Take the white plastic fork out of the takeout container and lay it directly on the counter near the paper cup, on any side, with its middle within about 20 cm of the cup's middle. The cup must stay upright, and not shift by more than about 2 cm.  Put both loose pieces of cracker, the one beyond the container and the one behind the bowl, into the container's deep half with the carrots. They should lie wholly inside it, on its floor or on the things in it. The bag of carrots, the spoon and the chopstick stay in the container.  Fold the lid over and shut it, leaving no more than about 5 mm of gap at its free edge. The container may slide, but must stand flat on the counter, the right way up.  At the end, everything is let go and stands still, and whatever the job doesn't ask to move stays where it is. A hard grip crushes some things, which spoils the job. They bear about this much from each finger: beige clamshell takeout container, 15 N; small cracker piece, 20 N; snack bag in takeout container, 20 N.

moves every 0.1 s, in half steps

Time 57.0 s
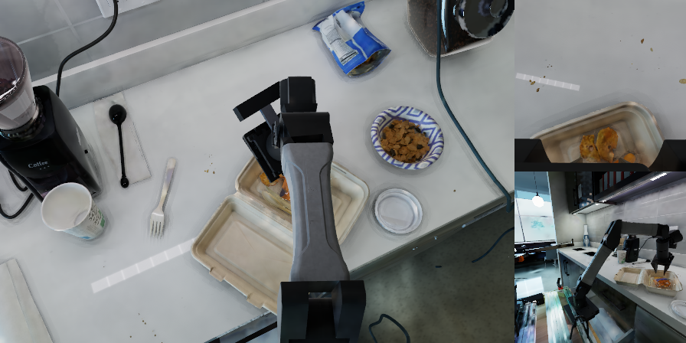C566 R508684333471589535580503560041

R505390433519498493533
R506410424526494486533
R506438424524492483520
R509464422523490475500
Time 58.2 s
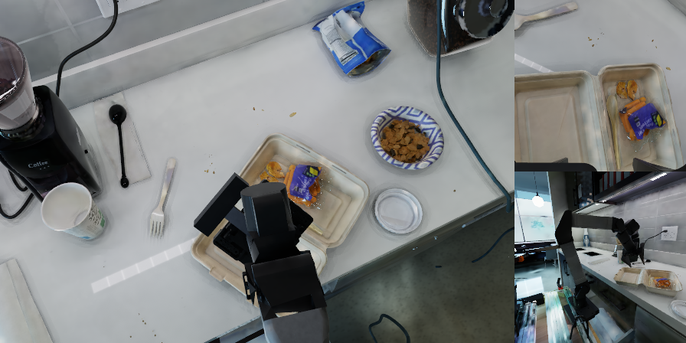C566 R507671297487580559563460567074

R520478441524494470500
R523480436528494468500
R522486442522496473500
R522480442526498472500
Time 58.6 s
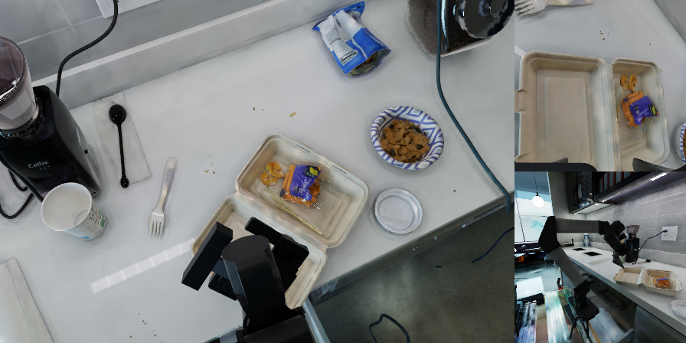C566 R508669286492573567552445566074

R522482438528498470500
R522486442523498475500
R528482442524500472500
R527486434526500470500
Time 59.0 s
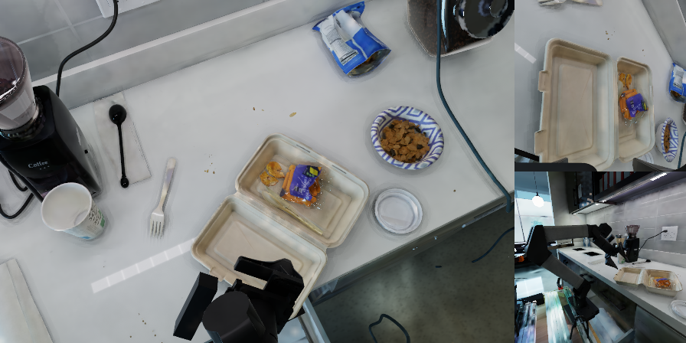C566 R507668275495566575539432562074

R526490442522502473500
R529500447529506476500
R529512445533506473500
R530538453535504473500
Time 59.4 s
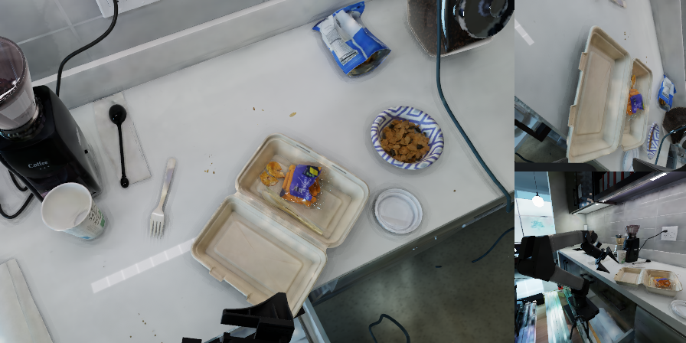C566 R508673264497560580517421559074

R527540478538510483500
R527536492537514489500
R522518497528514496500
R517510508524512501500
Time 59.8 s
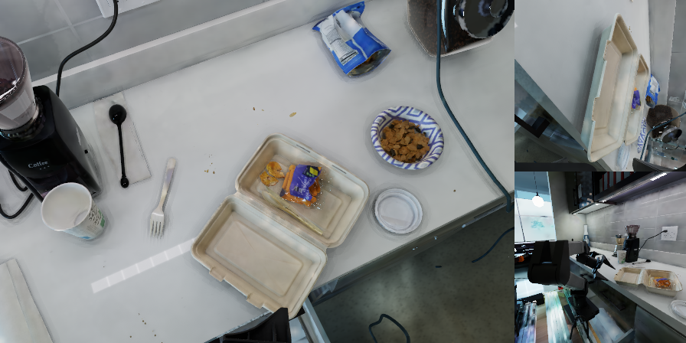C566 R510681261502549587510413548074

R512510516518508501500
R512514516514504498500
R516510514511502490500
R514508512509502489500
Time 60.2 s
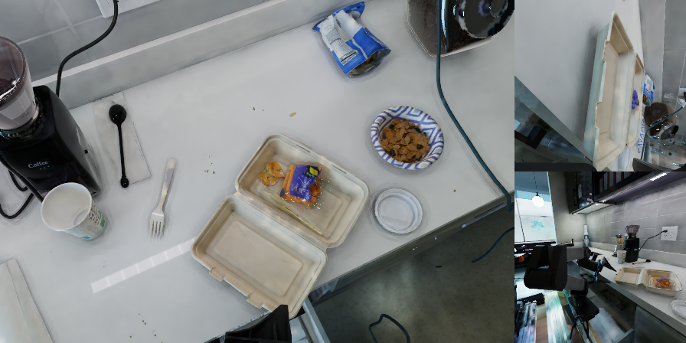C566 R510684263502543590513410543074

R514506512509502489500
R514506510507502489500
R514506510507500489500
R512506510507500491500
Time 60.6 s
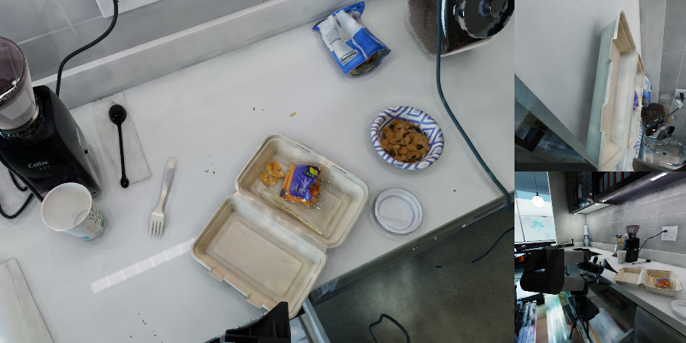C566 R510687265502540591510409540074

R511502507505502493500
R508498503503502494500
R506496503
R506496503
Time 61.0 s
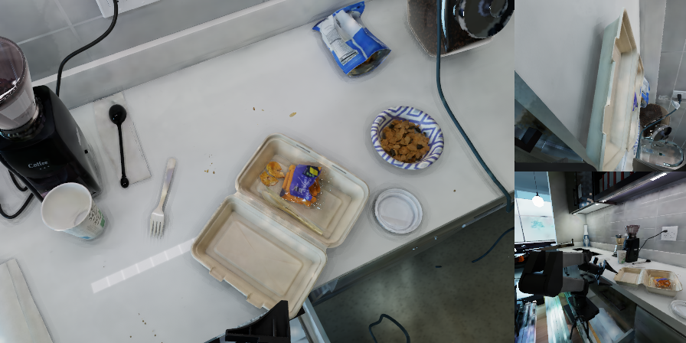C566 R510687266503540592508408539074

R508496501
R508498501
R506498501
R506498501
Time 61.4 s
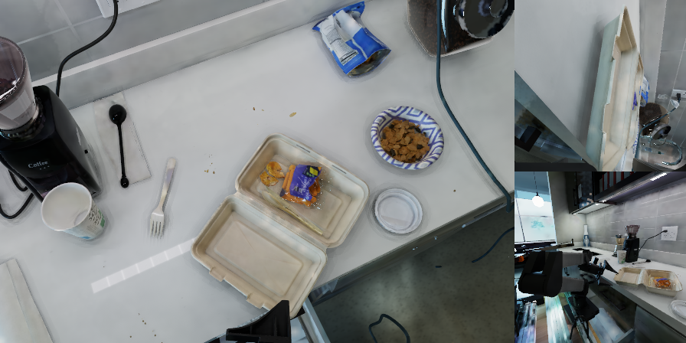C566 R511687266504539592507408539074

R504496501
hold
hold
hold
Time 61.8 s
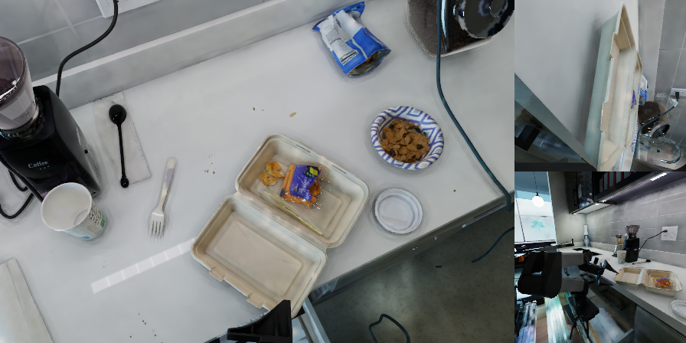C566 R511687266504539592507408538074

hold
R500500516
R502500528
R500502532495496493500
R495508525492488487500
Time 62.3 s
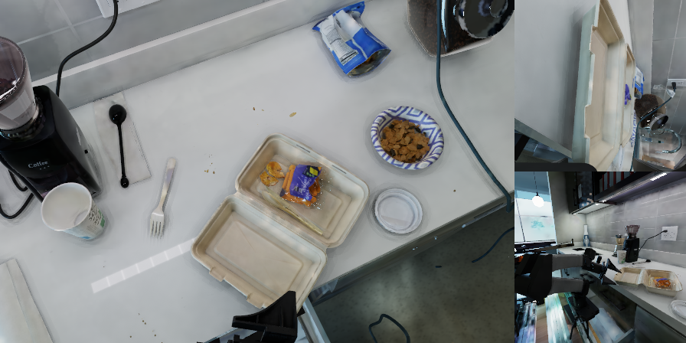C566 R513685270508535593514407534074

R491510519490486487500
R488512518491486491500
R488508518493488495500
R488510518493490495500
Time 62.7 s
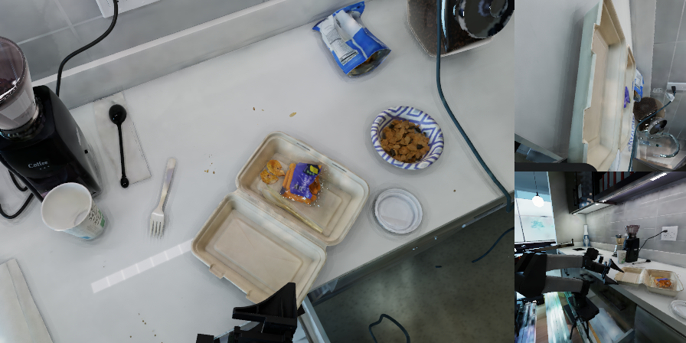C566 R513685273507536593511407535074

R488512518493490495500
R490512518493492495500
R490510512493492495500
R489510506494492497500
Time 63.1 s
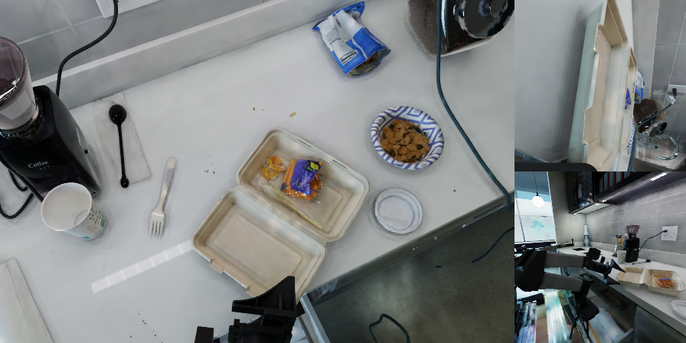C566 R513685276507537593509407536074

R490508501496492499500
R490506501496494501500
R492506501496494501500
R492504501
